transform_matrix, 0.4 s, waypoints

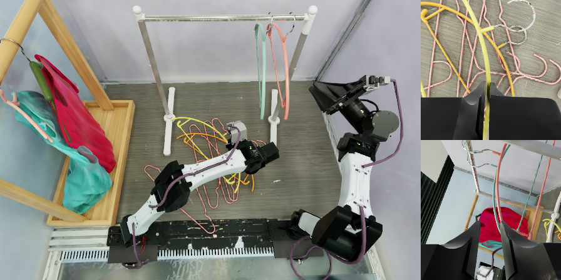R 340 -291 436, 79 56 22, 31 -7 -95, 31. L 290 -80 119, 75 23 -62, 31 -95 2, 6. Camera -86 28 947, 46 -2 -89, -3 -100 1
right matrix: 0.519 0.315 0.795 0.340 -0.822 -0.070 0.565 -0.291 0.234 -0.947 0.222 0.436; gripper: 0.031
left matrix: 0.585 0.312 0.749 0.290 0.211 -0.950 0.231 -0.080 0.783 0.023 -0.621 0.119; gripper: 0.006

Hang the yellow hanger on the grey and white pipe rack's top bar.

right matrix: 0.527 0.307 0.793 0.336 -0.819 -0.066 0.570 -0.290 0.227 -0.949 0.216 0.437; gripper: 0.032
left matrix: 0.571 0.296 0.766 0.290 0.229 -0.953 0.197 -0.078 0.789 0.063 -0.612 0.130; gripper: 0.000
